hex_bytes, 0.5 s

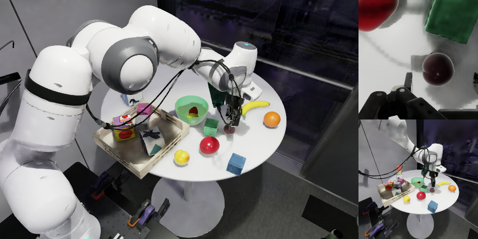R 217 699 694, 0 100 -1, -3 1 100, 75. Camera 773, 0 70 71, 100 0 0

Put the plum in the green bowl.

7F67F18148047FA80522B
